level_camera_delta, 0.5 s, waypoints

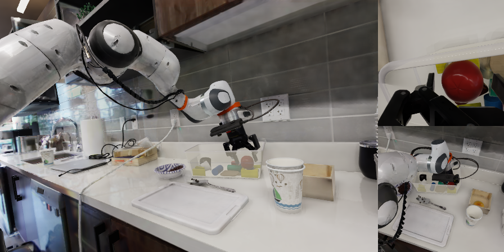R 214 208 759, 23 96 -13, -75 26 61, 76. Camera 268, -1 5 100, 99 11 0

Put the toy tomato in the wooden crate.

R499501501500500500501
